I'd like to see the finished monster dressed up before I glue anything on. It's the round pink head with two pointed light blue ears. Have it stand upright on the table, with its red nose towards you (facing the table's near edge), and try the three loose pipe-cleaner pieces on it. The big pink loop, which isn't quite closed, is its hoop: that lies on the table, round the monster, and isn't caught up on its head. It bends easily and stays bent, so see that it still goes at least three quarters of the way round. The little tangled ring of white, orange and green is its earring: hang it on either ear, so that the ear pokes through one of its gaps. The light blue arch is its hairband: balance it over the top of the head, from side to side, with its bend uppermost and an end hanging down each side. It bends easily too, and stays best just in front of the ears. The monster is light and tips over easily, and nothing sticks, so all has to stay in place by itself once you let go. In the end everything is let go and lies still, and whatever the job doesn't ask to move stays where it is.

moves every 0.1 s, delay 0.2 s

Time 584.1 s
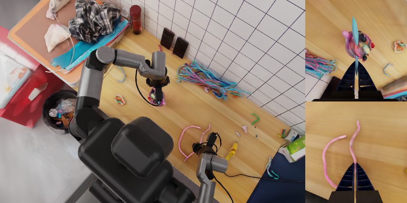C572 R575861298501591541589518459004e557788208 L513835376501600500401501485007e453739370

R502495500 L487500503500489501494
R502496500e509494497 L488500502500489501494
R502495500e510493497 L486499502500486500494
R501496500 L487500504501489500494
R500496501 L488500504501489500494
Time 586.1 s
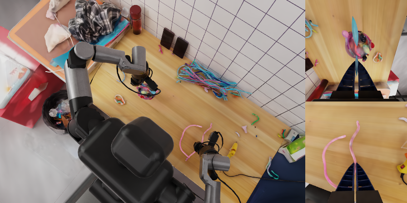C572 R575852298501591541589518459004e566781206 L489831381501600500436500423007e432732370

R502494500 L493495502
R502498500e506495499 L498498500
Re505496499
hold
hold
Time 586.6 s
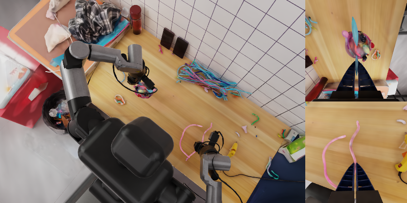C572 R575850298501591541589518458004e567780206 L487830381501600500436500423007e429731369

hold
R498501505501500501497e501501503
R492504516501500503497e502505513
R483508532502499505497e504509527
R474511547503498507497e505511540
R466511558503496508497e505511552
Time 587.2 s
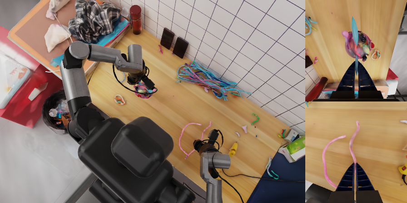C572 R573851303498591542589520459004e568781210 L486829381501600500436500423007e429730369

R459509565502494508497e504508562
R454507569501493506497e502502569
R453504567500492502497e499495573
R454501562499490499497e495488572
R460499557499490496497e492483569
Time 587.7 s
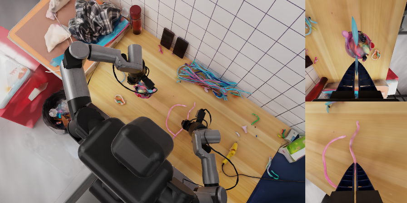C572 R551857336483589543589533468004e569783241 L486829381501600500436500423007e429730369

R470497550499491493497e489478562
R479495542500492491497e487477553
R487494534501494491497e487479542
R493494525500495492497e489483530
R497496515500497495497e492489519
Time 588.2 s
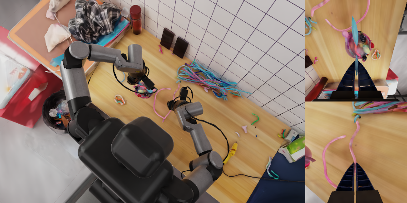C572 R537855358486590540595524481004e565776268 L486829381501600500436500423007e429730369

R499498507e497495507
hold
hold
hold
hold
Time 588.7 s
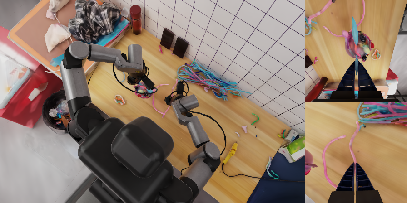C572 R536854363490591540597518484004e562772276 L486829381501600500436500423007e429730369

R500506500
R500512500
R500516498
R500516498
R500515498
R500510498
R500509498
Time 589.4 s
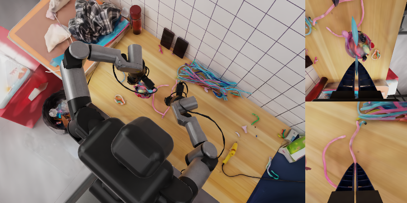C572 R536860364489591540597518484004e559773276 L486829381501600500436500423006e429730369

R500510499e499497504
R500509499e500496504
R504505500
R502502500500500499525
R500501500500500500525
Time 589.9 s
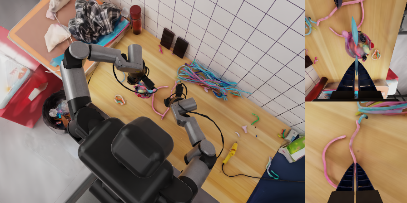C572 R536864363489591540597518484004e558773277 L486829381501600500436500423006e429730369

R500500500500500500518
hold
hold
hold
hold
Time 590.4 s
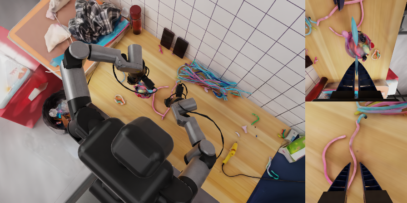C572 R536864363490591540597518484028e558772277 L486829381501600500436500423006e429730369

R499494500
R500488500
R502484501
R503484501
R501485501
R502486500
R502492500e507493501
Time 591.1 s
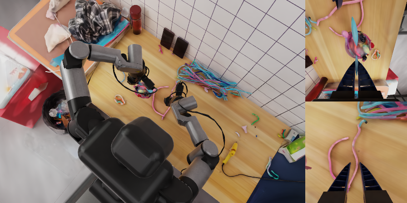C572 R535858363489591540597518484028e561771277 L486829381501600500436500423006e429730369

R502497500e504494502
R502500500
hold
hold
hold
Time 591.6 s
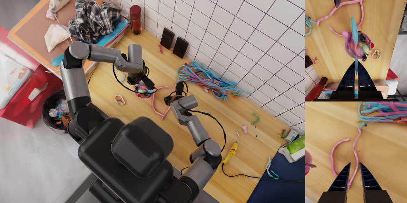C572 R535856363490591540597518484028e564768277 L486829381501600500436500423006e429730369

hold
R503497497499501501500e504498498
R507487490497502505500e514494493
R511471481495502509500e527488486
R514455474495502512500e536481479
R513443467495500513500e540476473
R511435460494497512500e539472470
R506433455495495511500e534470468
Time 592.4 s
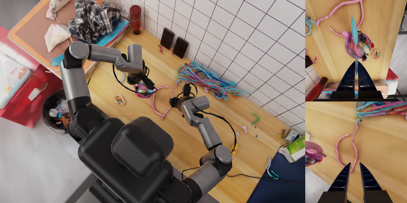C572 R539839351474591531592534479028e576762269 L486829381501600500436500423006e429730369

R503439455497493509500e528472469
R502453460497493506500e520477474
R501472475498495502500e511486485
R500489491e504494494
R499497498
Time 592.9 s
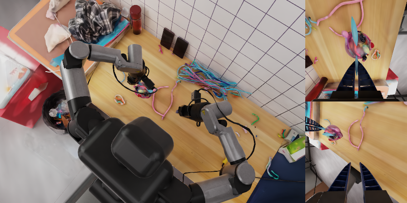C572 R541814332458588521588545484028e589750256 L486829381501600500436500423006e429731369

hold
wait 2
L509501498e509503502
L530504492e527508504
L553506483e547512504
L563505476e557512501
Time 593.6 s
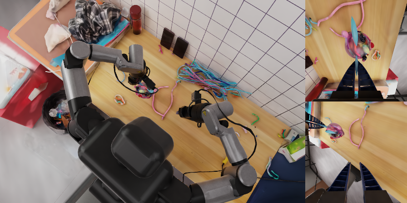C572 R541812330458589520588545485028e590749255 L490830381501600500436500423006e432731370

L557503475e554510497
L538502482e537506496
L515501493e516503498
hold
hold
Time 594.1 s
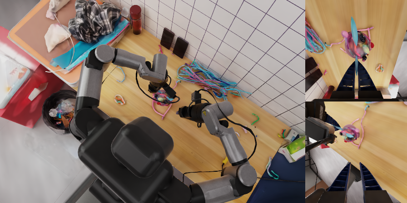C572 R541812330458589520588545485028e590749255 L515831370501600500435501424006e454736370

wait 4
L499507500
L499513500
L499515499
L499514499
L500512499
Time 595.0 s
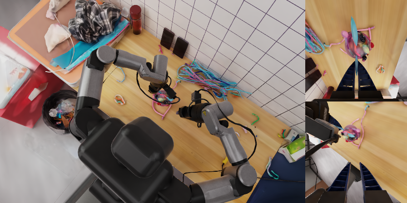C572 R541812330458589520588545485028e590749255 L514835371501600500436501423006e455738369

L500510499
L500507500
L499505500
L500503500500500500523
L500502500500500500523
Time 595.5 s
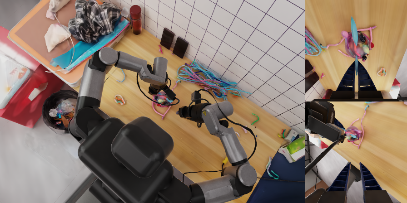C572 R541812330458589520588545485028e590749255 L514839371501600500436501423006e456740369

L500501500500500500517
hold
hold
hold
hold
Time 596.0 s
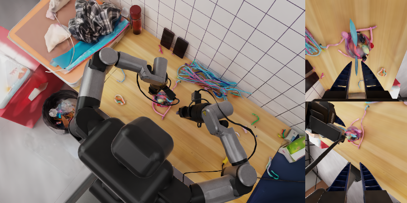C572 R541812330458589520588545485028e590749255 L514840371501600500436500423028e455740369

L499494500
L498488501
L498484502
L499484501
L499484501
L499484502
L499484502
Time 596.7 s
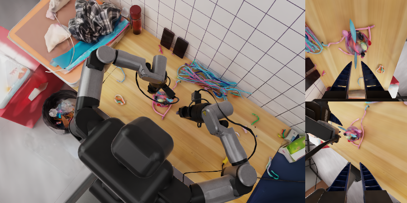C572 R541812330458589520588545485028e590749255 L513834371500600500436500423028e454737370

L500489501
L501495500
hold
hold
hold
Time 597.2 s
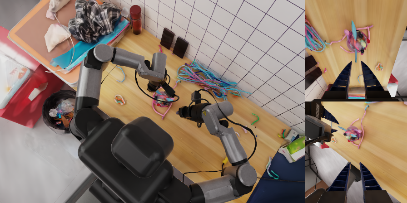C572 R541812330458589520588545485028e590749255 L513830371500600500436500423028e452735370

hold
L500500501499498500500e499502500
L499504503497492499500e494508501
L496510506494483497500e487515501
L491515510492475496500e480521500
L486519517491468496500e475526499
L479523522489463497500e471529496
L468526527489458498500e466529494
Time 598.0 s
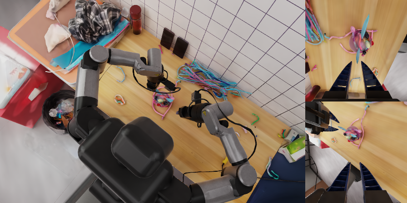C572 R541812330458589520588545485028e590749255 L511833375506599492460495408028e446741370

L456527530489455499500e462527491
L446528531490455501500e461524488
L438527531491456503500e463520486
L434525528493459503500e465516485
L433521524494463504500e467511485
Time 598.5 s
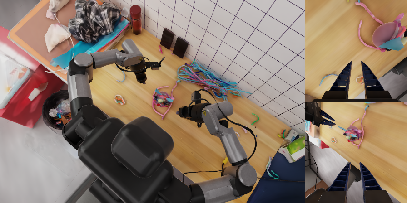C572 R541812330458589520588545485028e590749255 L491846389519597483536478409028e429754366

L440517518495469504500e474508487
L453512512497477503500e480505490
L471507506498487502500e488502494
L488503502499495501500e495501497
L498500500
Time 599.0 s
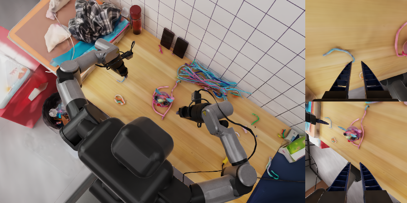C572 R541812330458589520588545485028e590749255 L462855399521597486579475444028e416759360

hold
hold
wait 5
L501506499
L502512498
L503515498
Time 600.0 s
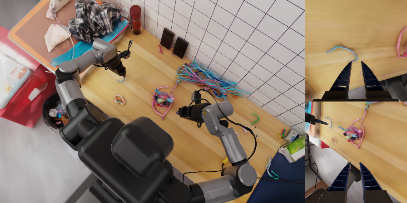C572 R541812330458589520588545485028e590749255 L461855399521597486580475446028e415760359

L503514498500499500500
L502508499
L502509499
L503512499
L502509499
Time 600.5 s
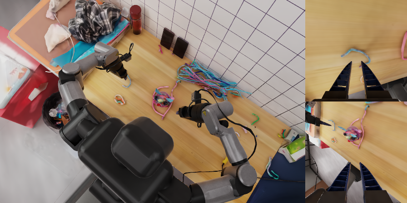C572 R541812330458589520588545485028e590749255 L462861398521597486581475447028e417763359

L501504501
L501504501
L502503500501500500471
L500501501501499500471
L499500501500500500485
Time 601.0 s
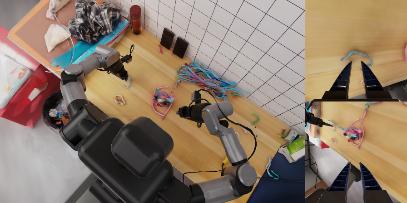C572 R541812330458589520588545485028e590749255 L463864398521597487581475447015e419765358

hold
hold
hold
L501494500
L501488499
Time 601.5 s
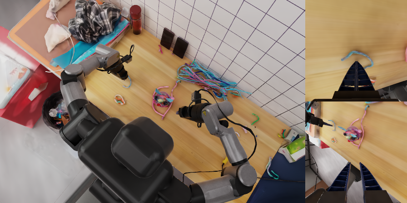C572 R541812330458589520588545485028e590749255 L463865398521597487581475447000e418765358

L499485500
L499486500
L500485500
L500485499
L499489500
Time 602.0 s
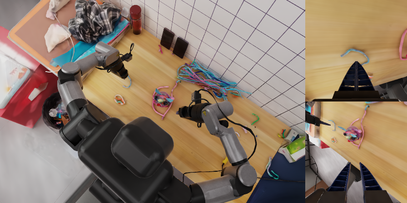C572 R541812330458589520588545485028e590749255 L463859397521597487581475447000e416762359

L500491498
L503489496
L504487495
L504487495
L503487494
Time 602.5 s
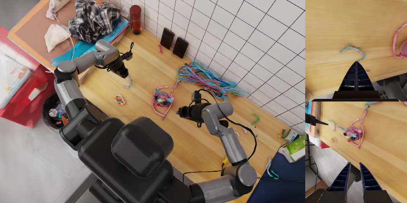C572 R541812330458589520588545485028e590749255 L465852396521597487581475447000e413758359

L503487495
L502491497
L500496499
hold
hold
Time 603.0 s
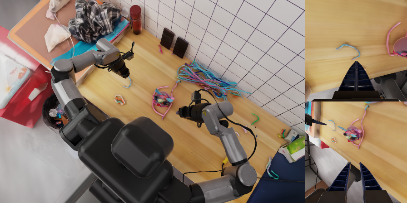C572 R541812330458589520588545485028e590749255 L466847394521597487581475447000e411755359

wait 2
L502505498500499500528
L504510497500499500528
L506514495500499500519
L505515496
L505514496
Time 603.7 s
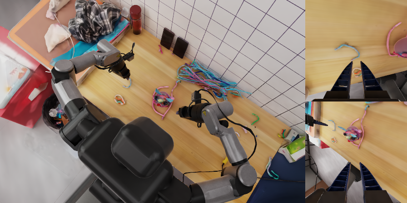C572 R541812330458589520588545485028e590749255 L467849393522597487581475448025e411756359

L503509498
L503509498
L504512498501499499500
L506514496
L504515495
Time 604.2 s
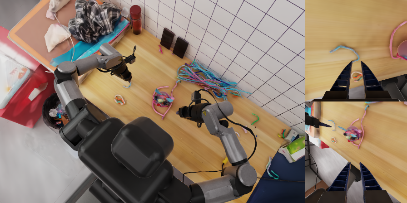C572 R541812330458589520588545485028e590749255 L469855391522597487582475449027e413760359

L505514496499499500500
L503509498
L504509498
L505512498501499500500
L504509497
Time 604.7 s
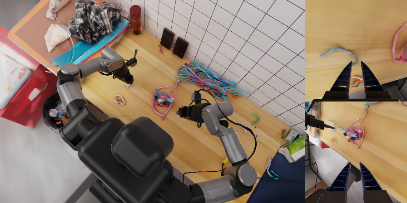C572 R541812330458589520588545485028e590749255 L471861389522597487583474450027e415763358

L501505499
L501504500
L501503499500500501473
L501502500500500500473
L500501500500500500486
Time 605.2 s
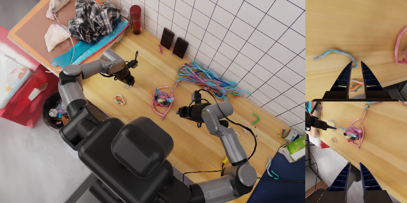C572 R541812330458589520588545485028e590749255 L473864389522597488583474451020e417765357

hold
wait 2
L501495500
L501488499
L501485499
L501485499
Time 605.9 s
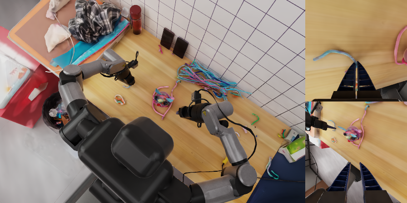C572 R541812330458589520588545485028e590749255 L473863388522597488583475451003e416765357

L501485498
L500485499
L501485499
L501488499
L502489498
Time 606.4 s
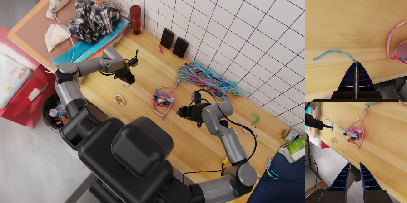C572 R541812330458589520588545485028e590749255 L474856388522597488583475451003e414760358

L503488496
L504487494
L505487494
L504487494
L504486495
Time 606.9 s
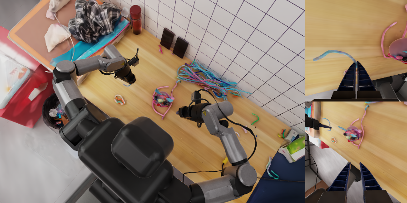C572 R541812330458589520588545485028e590749255 L475850386522597488583475451003e412757359

L505486495
L504488496
L503493498
L501498500
hold
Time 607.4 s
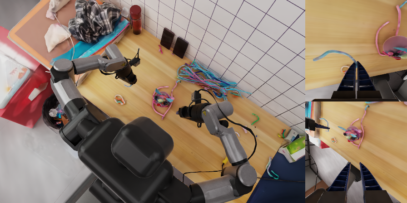C572 R541812330458589520588545485028e590749256 L477844383522597488583475451003e410754359

hold
R497502502 L504497496501500497497
R493504505 L508496491501500493497
R490504507 L507496489501500492497
R490504507e499494508 L506496489500499492497
R493503506e500491506 L505497492500499495497
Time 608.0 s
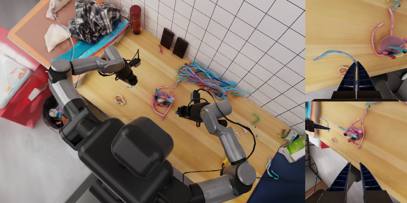C572 R539813331458589520588545485028e589749257 L480843381528595489581470450003e408753358

R496504504 L505497492501500495497
R495504506 L508496491501500493497
R491504507 L507496489500499493497
R490504507 L507496488500499493497
R492503506 L506496490501500494497
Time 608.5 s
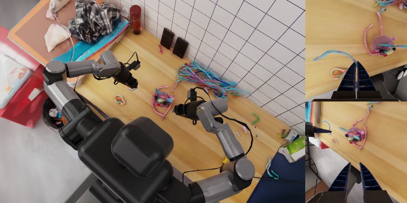C572 R535815334458589520588545485028e588748261 L484841375541591490577460451003e402751355

R492504506e498496506 L506497491501500494497
R492504507e498496507 L508496490501499493497
R491505506 L507496489500499492497
R490504507 L507496489501500492497
R494503504 L503498493500500495497
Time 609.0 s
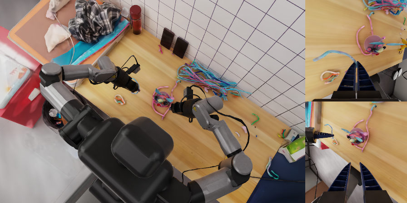C572 R532817337458589520588545485028e586748264 L488839370552585492572451451003e398751352

R494503505 L504498492500500495497
R493504506 L507496492501499493497
R490504507501499501500 L508496488501499492497
R491504507 L508496489501499492497
R494503504 L505497492500500495497
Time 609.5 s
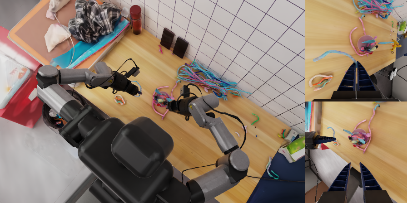C572 R527818340458588520588545486028e584749267 L492837365563577494566443451003e395751349

R494504505 L506497492500499495497
R492504507 L508495491501499493497
R490504507 L508496487500500492497
R490504507 L508496489500499491497
R494503505 L505498493500499495497
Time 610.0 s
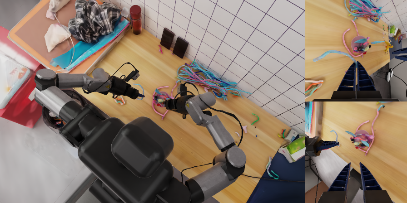C572 R524820342457588520588546487028e582750270 L495835360572569495558436450003e392753345

R494503504 L505498493500499496497
R493504506 L508496491501500494497
R490504507 L508496488500499493497
R491504507 L508495489500499492497
R493504505 L507496490500499493497
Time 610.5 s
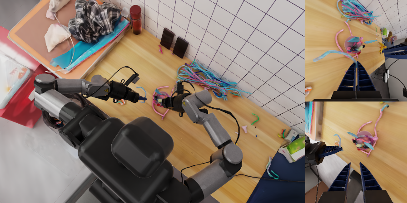C572 R521822345457588520588546487028e579751273 L499834356578562496552431450003e390756341

R493504505 L506497492500498494497
R492504506 L507496491500499494497
R491503506 L507496491500499494497
R493503506 L506496492500499494497
R494503505 L505497493500500495497
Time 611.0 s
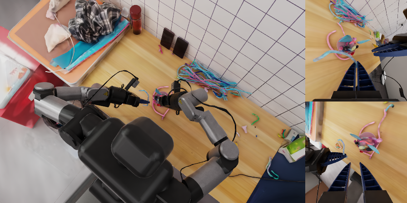C572 R517823348457588520588546486028e576752276 L503831351586551498543425449003e388764333

R494503505 L504498495500499495497
R496502503 L502499498
R494497504 L503497495499499496497
R491494507501499500500 L506493493500500494497
R489492508 L507492491500499493497
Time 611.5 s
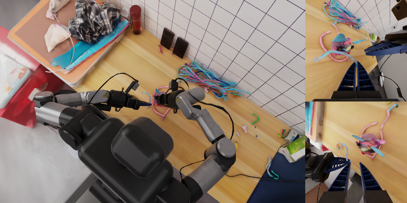C572 R515824349457588520588546486028e574753278 L505830348590544499537423449003e388770325

R490491507 L506491492501499492497
R490491507 L506492492500499493497
R494495505 L503497497499498496497
R497499502
hold
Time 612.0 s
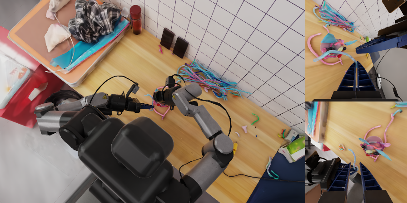C572 R510820353457588521588546488028e571751282 L509826343595532500528419449003e389776315

hold
hold
R497505501
R495511502
R494515502500499501500
R494515501
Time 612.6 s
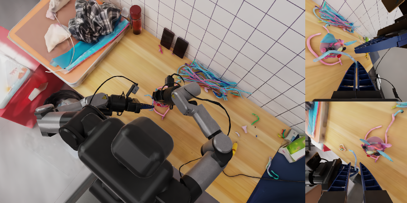C572 R509822353457588521588546488028e570752282 L509826344595532500528419449003e390777314

R495513502
R496510501
R497507501
R498504500499500501473
R499502500500500501473
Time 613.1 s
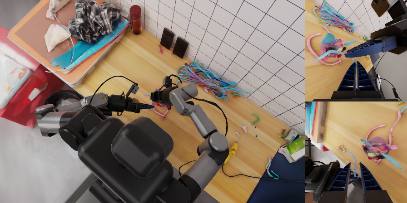C572 R507827354456588520588546488028e568754283 L509826344595532500528419449003e390777314

R500501500500501500486
hold
hold
hold
L500499500500500500520
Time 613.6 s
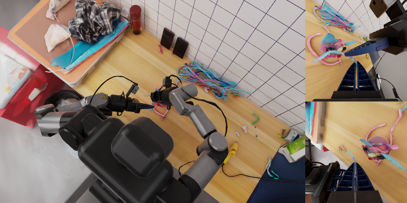C572 R507828354456588520588547487004e567755283 L508826344595532500528419449003e390777314

L500499500500500500520
L500500500500500500514
hold
hold
hold
